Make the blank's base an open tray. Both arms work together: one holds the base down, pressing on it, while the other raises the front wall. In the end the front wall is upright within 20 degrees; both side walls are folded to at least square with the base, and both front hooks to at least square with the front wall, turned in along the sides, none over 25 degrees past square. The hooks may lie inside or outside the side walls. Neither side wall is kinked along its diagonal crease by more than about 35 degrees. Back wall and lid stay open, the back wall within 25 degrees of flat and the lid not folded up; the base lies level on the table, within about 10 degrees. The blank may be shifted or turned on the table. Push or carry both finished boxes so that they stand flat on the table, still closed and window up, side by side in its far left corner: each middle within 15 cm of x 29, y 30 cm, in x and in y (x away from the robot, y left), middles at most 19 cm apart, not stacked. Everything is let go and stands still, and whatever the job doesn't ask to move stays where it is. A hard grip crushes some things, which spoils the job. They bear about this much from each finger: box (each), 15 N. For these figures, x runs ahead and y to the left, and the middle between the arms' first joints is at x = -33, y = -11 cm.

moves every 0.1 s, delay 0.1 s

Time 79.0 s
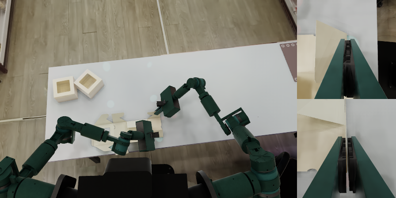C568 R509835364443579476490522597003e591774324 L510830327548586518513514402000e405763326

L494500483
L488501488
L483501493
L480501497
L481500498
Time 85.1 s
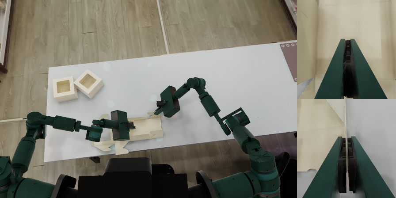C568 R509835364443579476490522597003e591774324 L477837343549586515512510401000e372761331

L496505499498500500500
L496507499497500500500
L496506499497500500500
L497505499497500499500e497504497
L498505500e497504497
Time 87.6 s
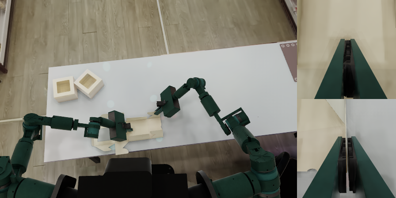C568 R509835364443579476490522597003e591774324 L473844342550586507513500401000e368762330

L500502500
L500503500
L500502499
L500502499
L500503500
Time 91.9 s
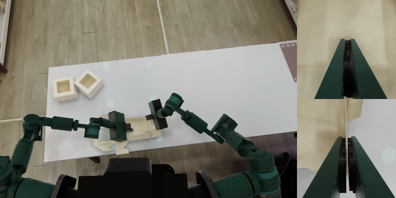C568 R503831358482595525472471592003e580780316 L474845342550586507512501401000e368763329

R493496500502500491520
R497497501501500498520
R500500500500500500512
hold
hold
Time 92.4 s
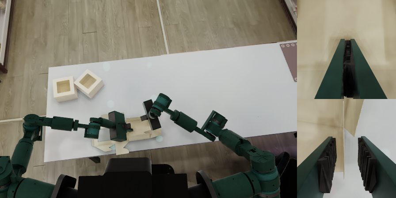C568 R500829357491596527469472591023e570775317 L474845342551586507512501401000e368763329

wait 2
R501494498
R501488497
R501487497
R501487497
R500492498
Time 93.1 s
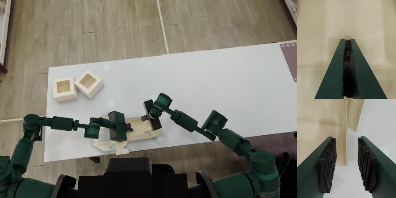C568 R501826356492596526468473591023e570775318 L474845342551586507512501401000e368763329

R500492498
R501488497
R501487497
R501487496
R500492497
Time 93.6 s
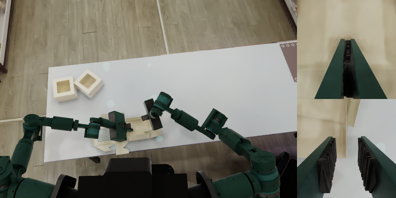C568 R501820354492596526469473591023e570774319 L474845342551586507512501401000e368763329

R504495501497500505495
R509494503495501510495
R511494504495501510495
R512499503494501509495
R513504502494501509495e523513492
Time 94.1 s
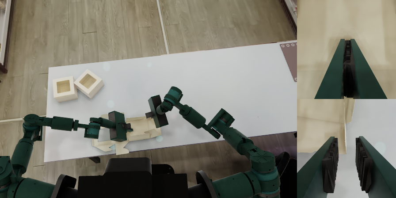C568 R505816355480596520473475593018e577775320 L474845342551586507512501401000e368763329

R513505501495501509495e523513490
R508504500497501506495
R508505501497500506495
R511506501495500509495
R513507501495501509495
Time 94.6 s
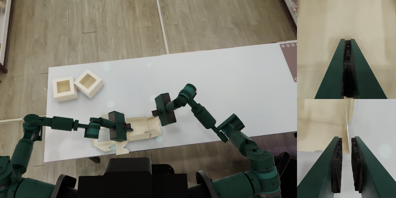C568 R510818356465593512477479595009e588780317 L474845342551586507512501401000e368763329

R509505501497501506495
R508505500496501506500
R509508500495501509500
R510508501495501510500
R507506500496501506500
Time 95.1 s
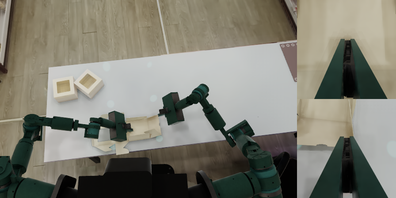C568 R514821356454588506481484597000e598784312 L474845342551586507512501401000e368763329

R506508500496500506500
R506511500495500509500
R506512500495501509500
R504508499496501506500
R502508499496501506500
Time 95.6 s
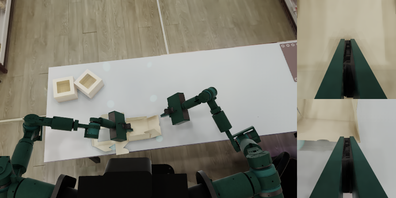C568 R518826356440580498484491598000e605787307 L474845342551586507512501401000e368763329

R501511499496501508500
R501511499496501508500
R501510500496501507500
R500509499497501506500
R499508499497500505500
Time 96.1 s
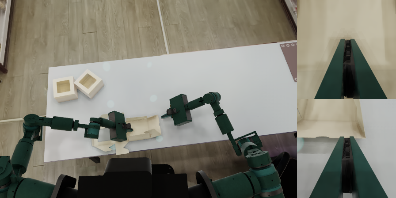C568 R519831356430571494486495599000e606789303 L474845342551586507512501401000e368763329

R499508499497500504500
R500507500498501503500
R500506500498500503500
R499505500498500503500
R499504500499501503500
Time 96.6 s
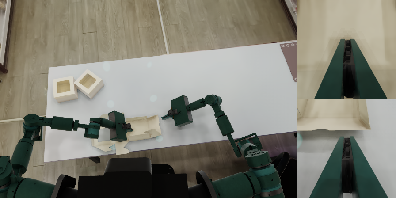C568 R520836356426566490487499599000e606790301 L474845342551586507512501401000e368763329

R500504499
R500504499
R500504500
R500503500
R500503500
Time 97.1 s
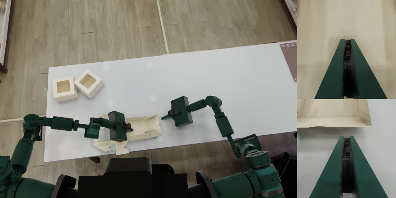C568 R519837356424565491487499599000e605791300 L474845342551586507512501401000e368763329

R499503500
R499503500
R500502500
R500502500
R500502499
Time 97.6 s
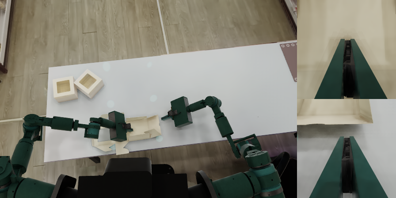C568 R519839356424565491487499599000e605791300 L474845342551586507512501401000e368763329

R500502499
R500503500
R500503500
R500502500
R500502500
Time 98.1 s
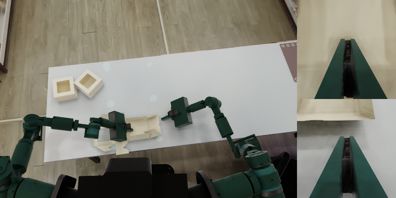C568 R519840356424565491487499599000e605791300 L474845342551586507512501401000e368763329

R500502500
R500502500
hold
hold
hold
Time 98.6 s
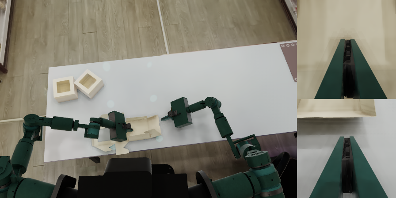C568 R519841356424565491488499599000e604791300 L474845342551586507512501401000e368763329

hold
R494501499500499500500
R488502499
R489502498
R490502499499499500500
R488503499
R489501499
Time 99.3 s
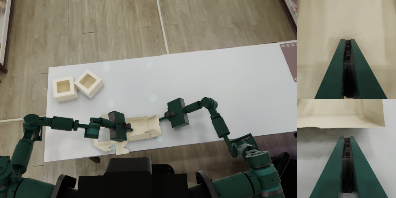C568 R515842355424564489486500599000e601791301 L474845342551586507512501401000e368763329

R489496497
R488492497
R486487497
R485484497
R483485498
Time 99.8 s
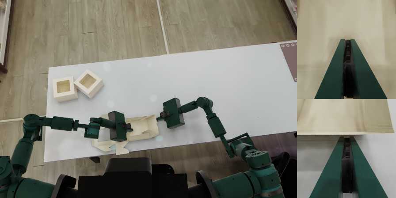C568 R507839354424564489486500599000e597791301 L474845342551586507512501401000e368763329

R482488498
R490494498
R498499499
R506494501
R512488502
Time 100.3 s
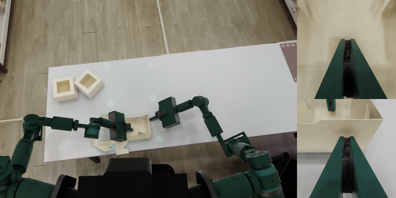C568 R502834354424564490486500599000e594791302 L474845342551586507512501401000e368763329

R516476502500499500540
R518465502500499500540
R520461504500500500540
R520462504500500500540
R519463503500500500540
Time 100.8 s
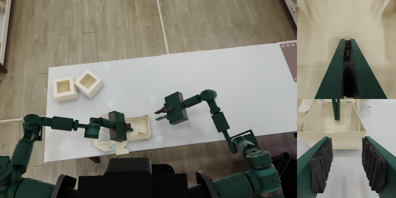C568 R510820354424564488485501599031e601789305 L474845342551586507512501401000e368763329

R519462502501500500538
R511478502501500500527
R503496501500500500515
hold
hold
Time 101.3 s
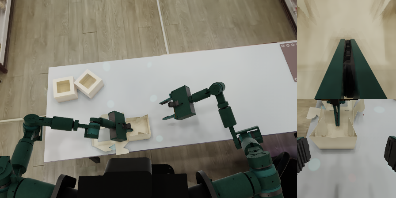C568 R517806356424564489486499599081e606785310 L474845342551586507512501401000e368763329

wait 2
L498495500
L496489499
L486471498
L477456497
L475452497
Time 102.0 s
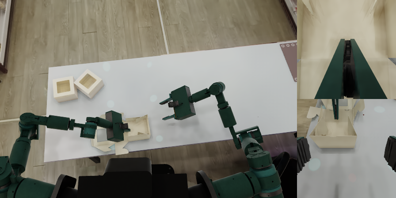C568 R517806356424564489486499599081e606785310 L469838340549587506512501401000e363759331

L474453498
L479456499500500500540
L484458500500500500540
L485459501500499500540
L486460499500499500540e487486501
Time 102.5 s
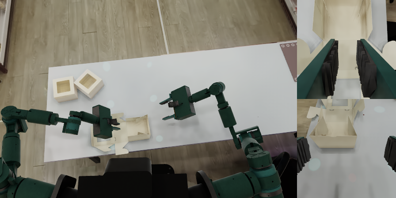C568 R517806356424564489486499599081e606785310 L457814339549587506512500401025e351748334

L492477501501500500540e493496499
L498495500500500500538
L500500500500500500527
L500500500500500500516
hold
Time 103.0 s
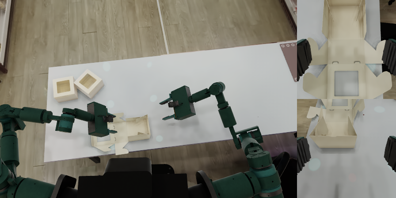C568 R517806356424564489486499599081e606785310 L455805339550586507512501401078e348744334

hold
hold
hold
hold
hold
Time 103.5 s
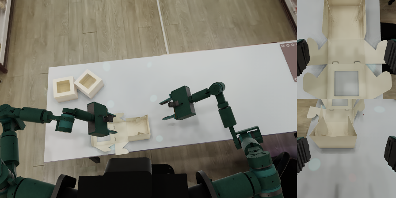C568 R517806356424564489486499599081e606785310 L455805339550586507512501401080e348744334

hold
hold
hold
hold
hold
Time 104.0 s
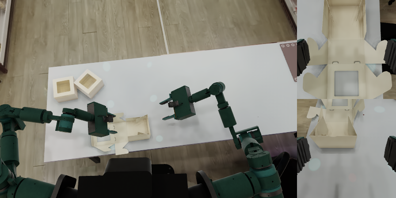C568 R517806356424564489486499599081e606785310 L455805339550586507512501401080e348744334

hold
hold
hold
hold
hold
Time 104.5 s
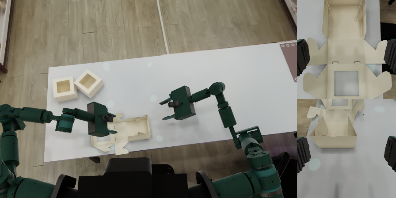C568 R517806356424564489486499599081e606785310 L455805339550586507512501401080e348744334

done
